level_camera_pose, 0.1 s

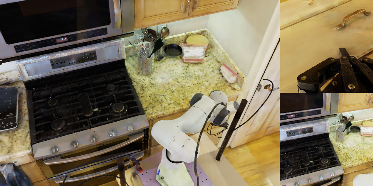R 497 1767 1236, -44 85 30, -90 -44 -9, 0. Camera 1556, 0 76 65, 100 0 0
R624942559456585530410456491000

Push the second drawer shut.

R624945562457586529410457494000
